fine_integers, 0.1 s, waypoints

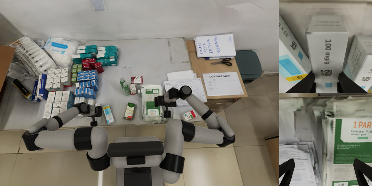R 314 -179 146, 1 1 -100, 1 100 1, 89. L 298 288 53, 17 1 -99, -4 100 0, 27. Camera -41 -17 1161, 40 0 -91, -2 -100 -1
31368,-17912,14633,208,31321,113,8907,29752,28819,5334,-666,29688,39,2710

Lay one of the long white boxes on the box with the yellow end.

31368,-17912,14633,208,31321,113,8907,29954,29034,7879,-539,29657,188,2383
